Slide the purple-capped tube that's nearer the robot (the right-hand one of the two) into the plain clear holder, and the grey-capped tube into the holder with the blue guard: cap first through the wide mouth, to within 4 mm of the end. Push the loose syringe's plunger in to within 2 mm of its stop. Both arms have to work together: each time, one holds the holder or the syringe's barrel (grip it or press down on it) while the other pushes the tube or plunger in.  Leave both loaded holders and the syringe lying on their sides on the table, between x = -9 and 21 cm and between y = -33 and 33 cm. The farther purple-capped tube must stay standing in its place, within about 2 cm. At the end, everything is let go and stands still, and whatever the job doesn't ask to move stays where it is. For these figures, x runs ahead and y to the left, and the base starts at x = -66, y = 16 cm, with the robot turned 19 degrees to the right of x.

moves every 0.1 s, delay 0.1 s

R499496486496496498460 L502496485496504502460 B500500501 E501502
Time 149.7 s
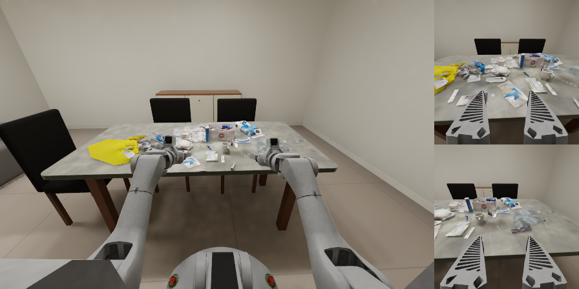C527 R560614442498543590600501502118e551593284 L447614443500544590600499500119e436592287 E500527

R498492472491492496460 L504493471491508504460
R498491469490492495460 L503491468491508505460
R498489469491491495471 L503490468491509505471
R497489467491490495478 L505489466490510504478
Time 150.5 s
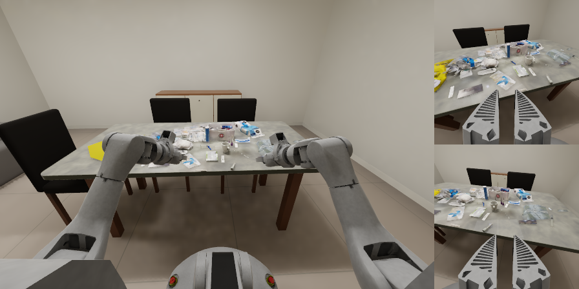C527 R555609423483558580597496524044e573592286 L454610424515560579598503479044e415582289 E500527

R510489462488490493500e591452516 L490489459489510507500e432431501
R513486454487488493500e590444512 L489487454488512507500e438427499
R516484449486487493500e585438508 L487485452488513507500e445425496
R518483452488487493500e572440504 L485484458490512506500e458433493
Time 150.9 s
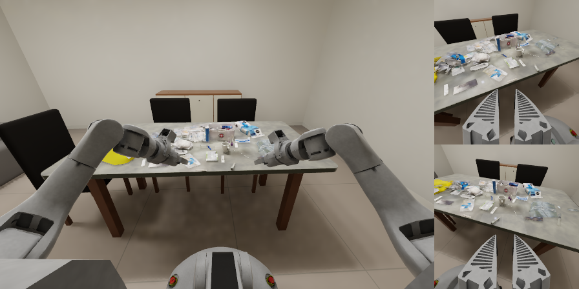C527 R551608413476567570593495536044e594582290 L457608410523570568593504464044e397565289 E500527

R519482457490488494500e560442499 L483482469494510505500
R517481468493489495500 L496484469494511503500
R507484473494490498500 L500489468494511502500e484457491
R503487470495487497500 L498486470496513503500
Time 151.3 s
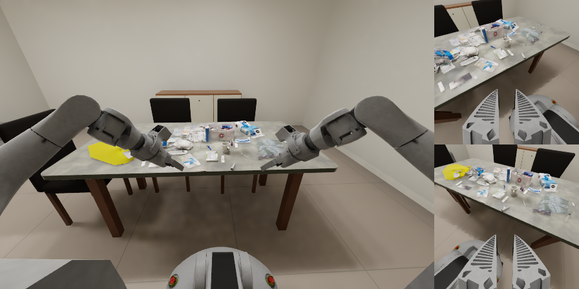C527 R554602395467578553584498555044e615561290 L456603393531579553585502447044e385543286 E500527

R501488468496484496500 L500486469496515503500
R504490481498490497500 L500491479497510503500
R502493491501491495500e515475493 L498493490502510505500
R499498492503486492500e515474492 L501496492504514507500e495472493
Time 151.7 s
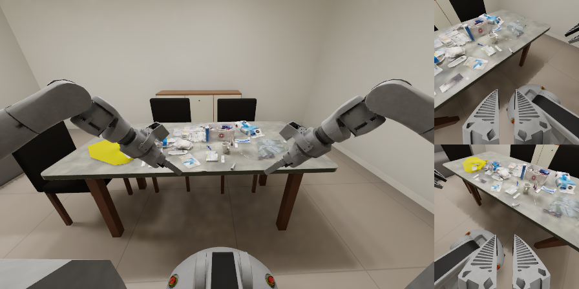C527 R552602384462582542572498569044e622551288 L456601384536582544574504433044e382531283 E500527

R499489499508484491500 L505496493506517509500e496472495
R497490501509483491500 L502489502509517510500
R495495499508483491500 L505491501508517509500
R495495499507483491500 L506494499507517509500
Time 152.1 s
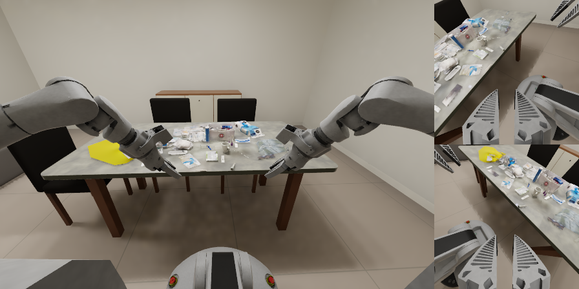C527 R552600383463583542553482583044e626545285 L457601382535584542554518418044e381524282 E500527

R494496498507482491500 L506495499508517509500
R494496499508482491500 L506495499508518509500
R494496499507482491500 L505497498507518509500
R494497497507483491500 L506497498507518509500
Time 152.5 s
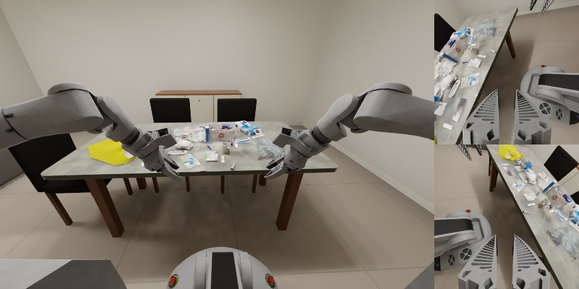C527 R550600382464584541531470590044e627542283 L459601382535584542533531411044e381521282 E500527

R494497498507483491500 L506497498507518509500
R495499497506482491500 L506497497506518509500
R494499497506482491500 L506498497506517509500
R494499497507482491500e500505498 L506498498507517509500e500505500
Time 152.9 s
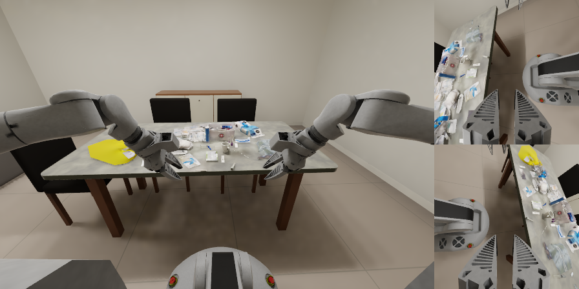C527 R548600381465585539501458591044e628542282 L461600381534585541503542409044e381520281 E500527

R494499497507482491500e499506498 L506499497506518509500e500506500
R493505493505482491500 L508505493505519509500
R493504494505482491500 L507503495505518509500
R494503496505482491500 L505501497506518509500
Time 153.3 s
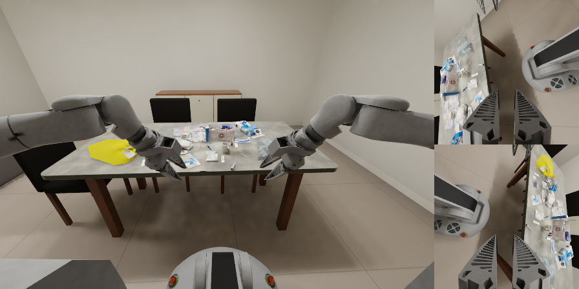C527 R546600380467586539473452583044e628543282 L464600380533586540474548416044e381521282 E500527

R495501497506481491500 L505500498506518508500
R495500497506481491500 L504500498506518508500
R495501497505482491500 L503500498506518509500
R495500498505482492500 L504500498506518509500
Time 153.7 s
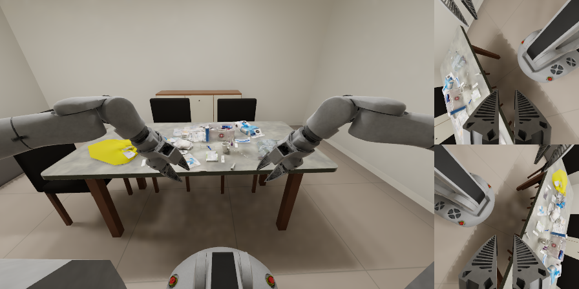C527 R544600379468587538450451571044e627543282 L466600380533586539452551429044e381521282 E500527

R494500497506482492500 L505500498506518509500
R495501497506482491500 L505500498506518509500
R495502497506481491500 L505500498505518509500
R495501497506481491500 L505500498505518509500
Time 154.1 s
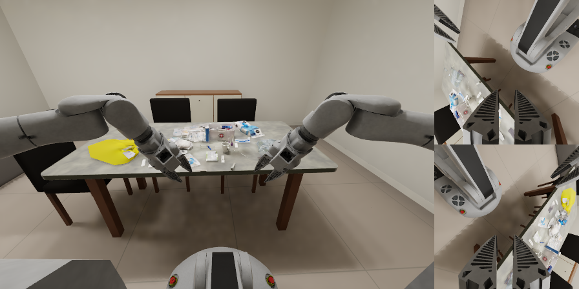C527 R542601377469588537429453552044e626543284 L468600379532587538430548448044e382522284 E500527

R495501497505482491500 L505500498506518508500
R495500497505482491500 L505500498506518508500
R495500498505481492500 L505500498506519508500
R495501498505481492500 L506500499506519508500
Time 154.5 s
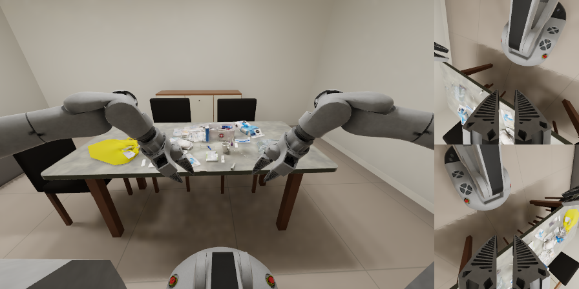C527 R540601376470589536413459528044e625544288 L470600377531588536414542471044e383522287 E500527

R495501498506481492500 L505500499505518508500
R495500497506481491500 L506499498505518508500
R495500497505481492500 L505499499506519508500
R495500498505481492500 L505500499506519508500
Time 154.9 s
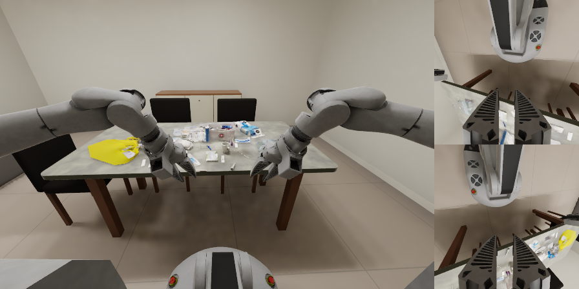C527 R538602375471589534405470498044e622544292 L472600376530589535405531501044e385522292 E500527

R494500498506481492500 L506500498505519508500
R494500497506481492500e495491512 L507499498505519508500e507491512
R494501497505481492500e495489512 L507498499506519508500e506489511
R495495501506481492500 L505493501507519508500
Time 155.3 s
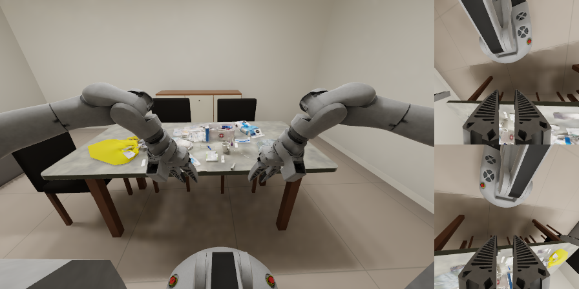C527 R536603373473590533406482471044e620543297 L475601375529590533406520528044e387521296 E500527

R495496500506481492500 L505497499506519508500
R495500497505481492500 L506500498505519507500
R495500497505482493500 L506499498504518507500
R494499498505483493500 L505499498504517507500
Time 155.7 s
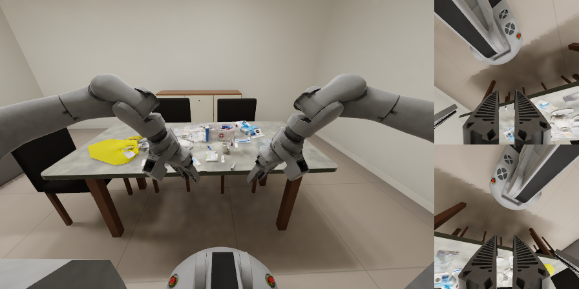C527 R535602373474591533414493450044e617541301 L477601374528590533414509550044e389520300 E500527

R496500498503487495500e495492509 L505498499504513505500e505491506
R497499499502491496500e498489506 L504499499502509503500e503490503
R500496502502496498500 L501496501502504502500
R500497502 L500498502
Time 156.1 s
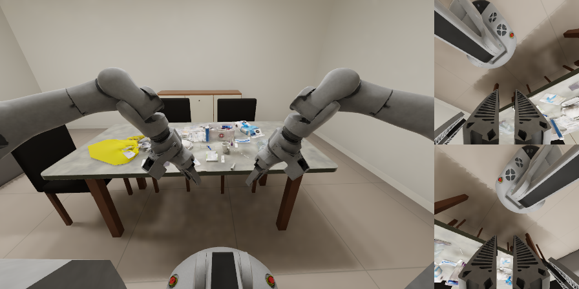C527 R533603372474591533423501437044e615539304 L478601373528591532423501563044e391518302 E500527

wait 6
B505499500
B510499500
B515499500
B519498500
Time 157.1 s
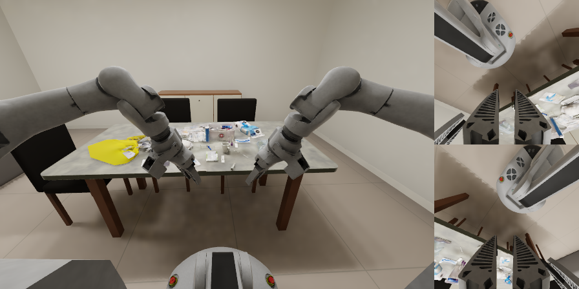C527 R533602373474591533423501436044e615538304 L478601374527591532423500564044e392517303 E500527

B521498500
B522498500
B522497500
B522497500
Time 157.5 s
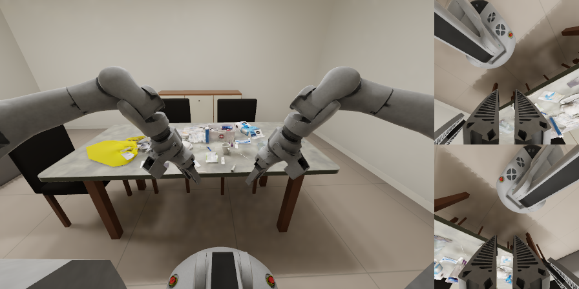C528 R535606372473591532425501434044e618542305 L480605372526591533421500562044e395521299 E500527

B522497500
B522497500
B522496500
B522496500
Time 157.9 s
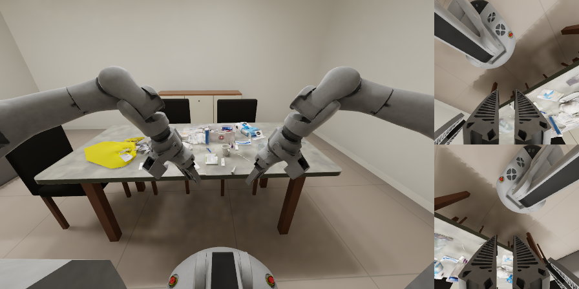C528 R533601371474591533423501436044e614537302 L478600372527591532423500564044e391516301 E500527

B522496500
B522496500
B522497500
B522497500
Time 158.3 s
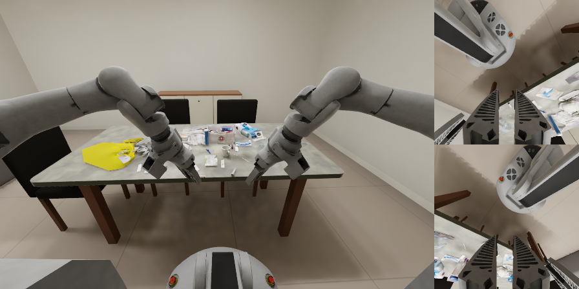C527 R535600369474591533423501436044e617536301 L480598370527591532423500563044e394515299 E500527

B522497500
B522496500
B522496500
B522496500
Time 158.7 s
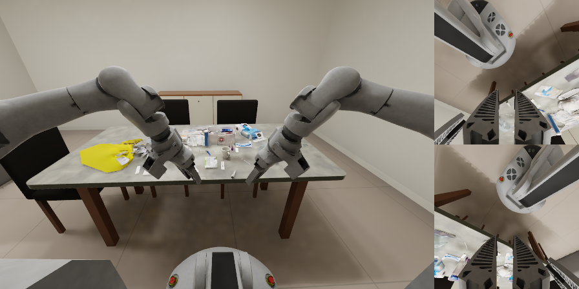C526 R534602370474591533424501436044e617539302 L479601371527591533422500563044e393517299 E500527

B522496500
B522496500
B522496500
B522496500
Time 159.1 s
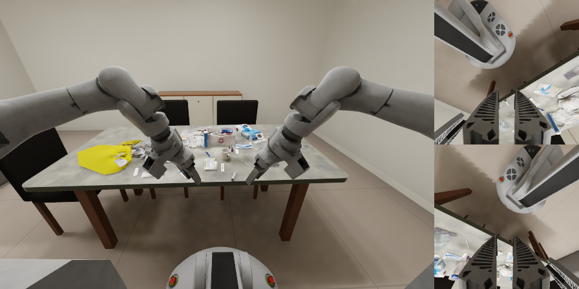C527 R534602373474591533423501436044e616539304 L479601373527591532423500563044e392517302 E500527

B522497500
B522497500
B522497500
B522496500
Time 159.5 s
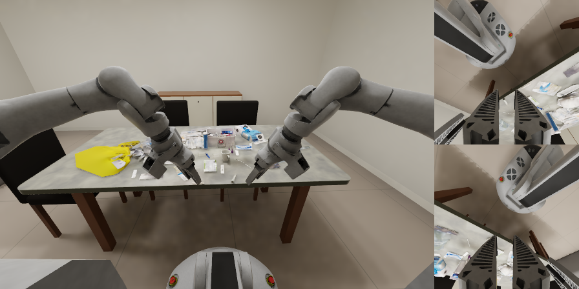C527 R533603373474591533423501436044e615539305 L478602374527591532423500563044e392518303 E500527

B522496500
B522496500
B522496500
B522496500
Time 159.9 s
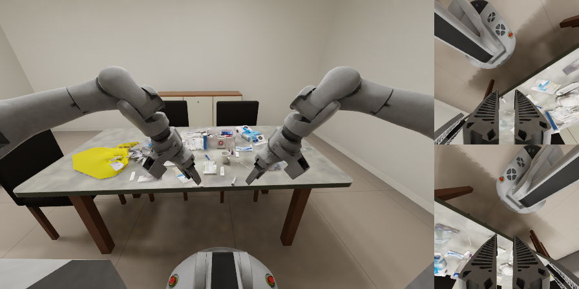C528 R534604372474591532424501434044e617540305 L479603372526591533422500562044e393519299 E500527

B522497500
B522497500
B522497500
B522496500
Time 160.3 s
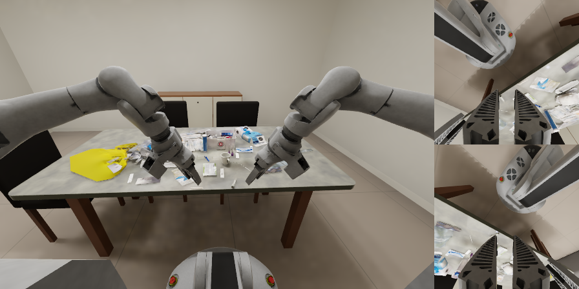C527 R534604374474591533424501435044e616540306 L478602374527591533422500563044e392518303 E500527

B522496500
B522496500
B522496500
B522496500
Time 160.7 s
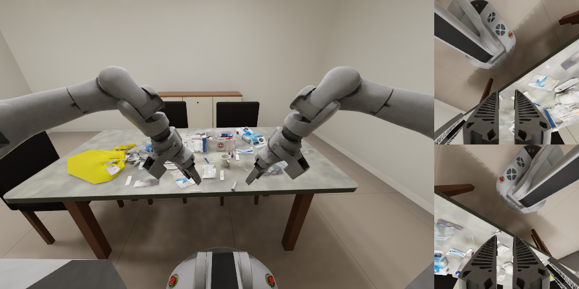C528 R533604373474591533424501435044e616540306 L478602374527591533422500563044e392519302 E500527

B521496500
B521497500
B521497500
B522497500
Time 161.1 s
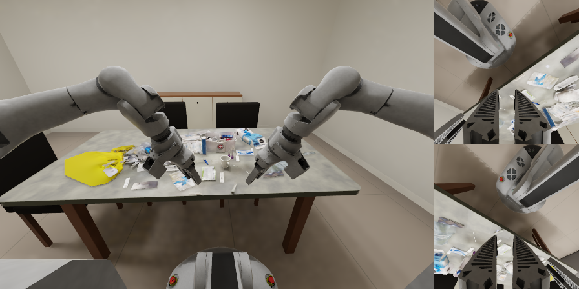C527 R534603373474591533423501436044e616539305 L479601374527591532423500563044e393517303 E500527

B522496500
B522496500
B522496500
B522496500
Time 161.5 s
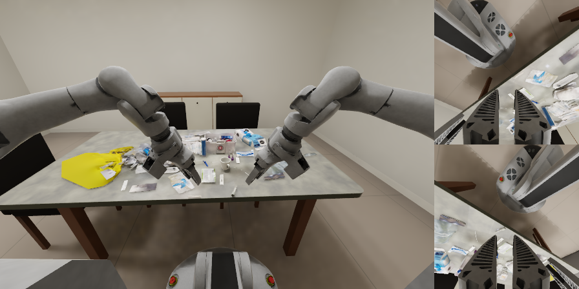C527 R531605377474591533424501435044e613541309 L476604377527591533422500563044e390520306 E500527

B522496500
B522497500
B522497500
B522497500
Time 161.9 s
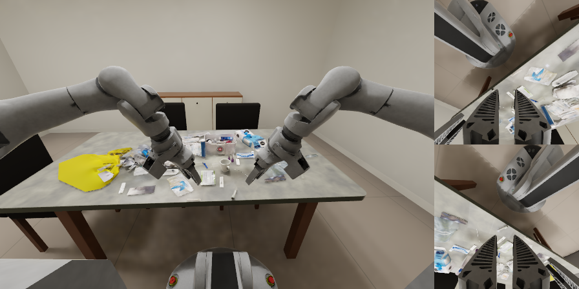C527 R534601371474591533424501435044e617537303 L479600371527591533422500562044e393516298 E500527

B522496500
B522496500
B522496500
B522496500
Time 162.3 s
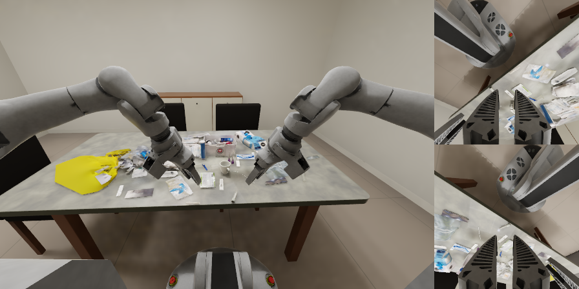C527 R536600374474591533423501437044e617536305 L481598375527591532423500564044e393515305 E500527

B522496500
B522496500
B522497500
B522497500
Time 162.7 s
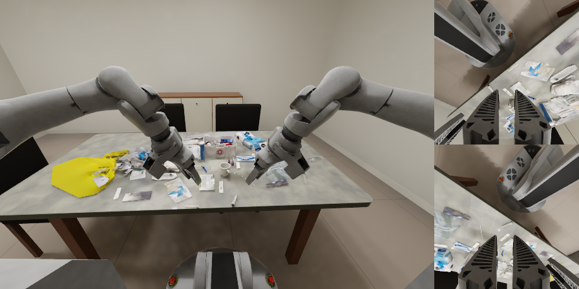C526 R536600374474591533423501436044e618536306 L481599375527591532423500564044e394515304 E500527

B522497500
B522496500
B522496500
B522496500
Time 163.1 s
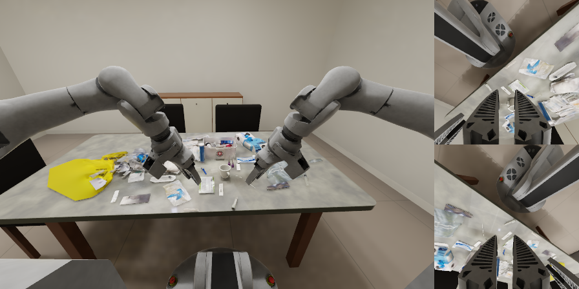C527 R537608373474591533423501436044e618544304 L481606374527591532423500564044e395523303 E500527

B522496500
B522496500
B522496500
B522497500
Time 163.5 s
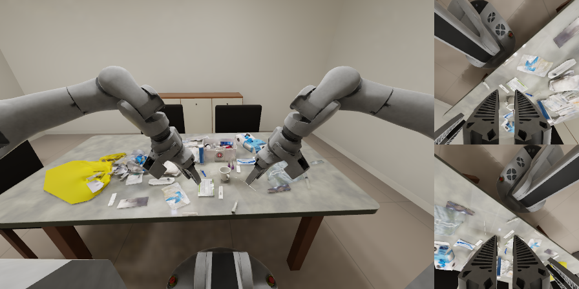C527 R535602372474591533423501436044e617538304 L479601373527591532423500563044e393517301 E500527

B522497500
B522497500
B522496500
B522496500
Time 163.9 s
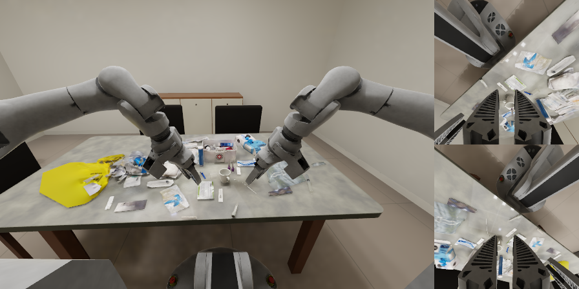C528 R535605372474591533424501435044e618541305 L480603373527591533422500563044e394520301 E500527

B522496500
B522496500
B522496500
B522497500
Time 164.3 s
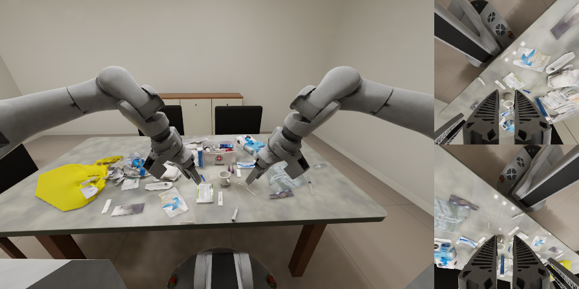C527 R533603370474591533424501435044e616539302 L478602370527591533422500563044e392518298 E500527

B522497500
B522497500
B522496500
B522496500
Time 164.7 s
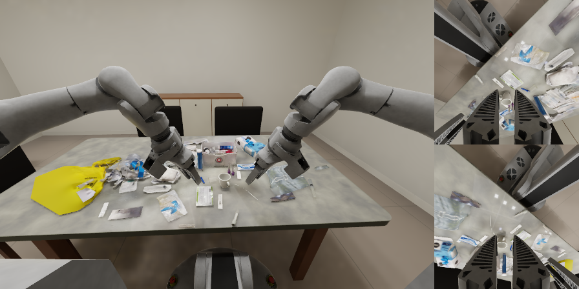C527 R534604373474591533424501436044e616540305 L479603374527591533423500563044e393519302 E500527

B522496500
B522496500
B522496500
B522496500
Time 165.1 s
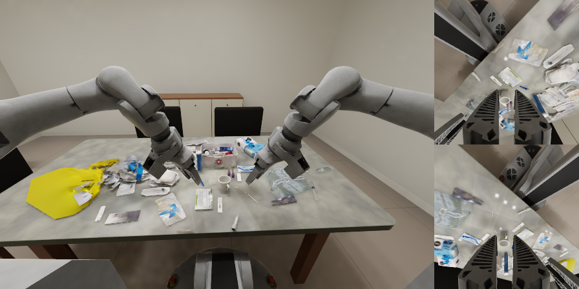C527 R532603372474591533423501436044e614539303 L477602373527591532423500564044e391518302 E500527

B522497500
B522497500
B522497500
B522496500
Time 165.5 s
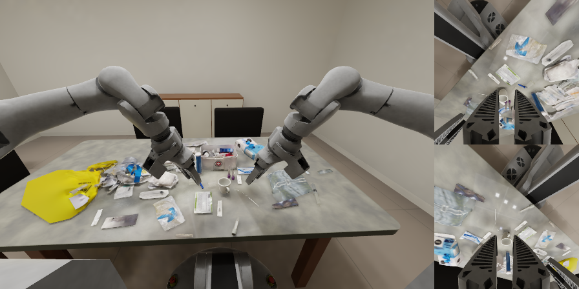C527 R531601373474591533423501436044e613538304 L476600373527591532423500563044e390516302 E500527

B522496500
B522496500
B522496500
B522496500
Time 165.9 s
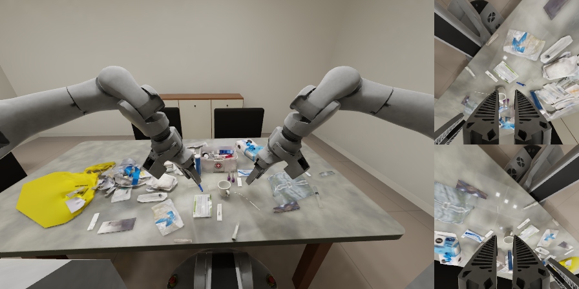C527 R534602374474591533424501435044e616539306 L479601374527591533422500563044e393517303 E500527

B522497500
B522497500
B522497500
B522496500
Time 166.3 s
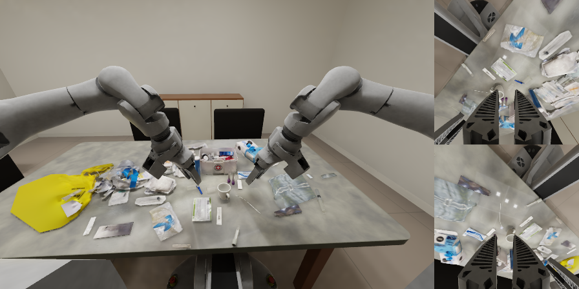C528 R536602373474591533423501436044e618538305 L481601374527591532423500564044e395517303 E500527

B522496500
B522496500
B522496500
B522496500
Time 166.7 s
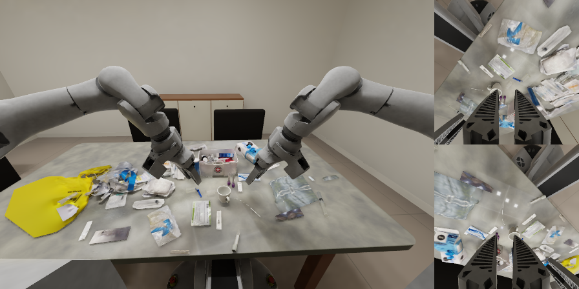C527 R533599371474591533424501435044e616535303 L478597371527591533422500563044e393514299 E500527

B522496500
B522497500
B522497500
B522497500
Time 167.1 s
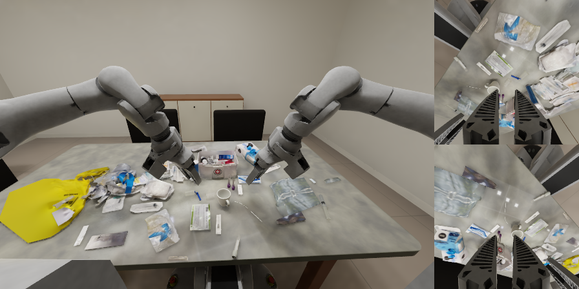C527 R530598374474591533423501436044e612534306 L475596375527591532423500563044e389513304 E500527

B522496500
B522496500
B522496500
B522496500
